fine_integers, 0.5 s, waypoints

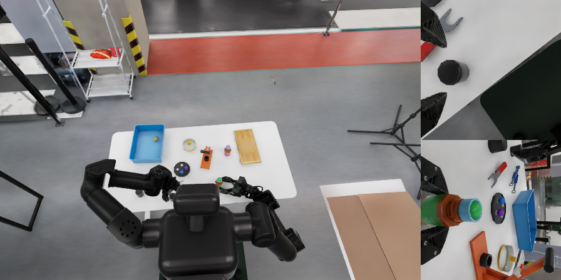R 374 -119 28, 46 81 -37, 87 -49 0, 44. L 305 159 64, 1 0 -100, -81 59 -1, 67. Camera -188 -29 1405, 54 -4 -84, -6 -100 1
37389,-11918,2762,-19125,-11200,-12986,4373,30528,15869,6448,-14210,27989,-102,6709

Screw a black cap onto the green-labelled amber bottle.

37400,-11906,2766,-19133,-11197,-12984,0,30118,15982,3513,-14248,28027,41,1812
